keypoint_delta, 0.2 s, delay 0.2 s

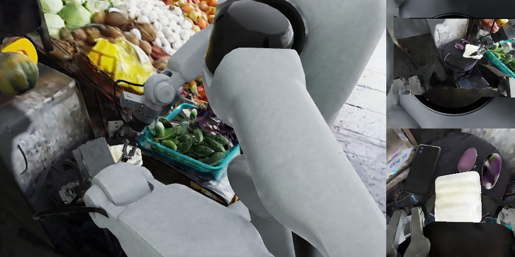R -261 747 706, -55 82 -16, -28 0 96, 91. L -240 548 457, -46 61 64, 82 2 57, 98. Camera 687, 0 66 75, 100 0 0

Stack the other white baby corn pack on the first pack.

R499512499496501513504501488 L500500500504500503496500498
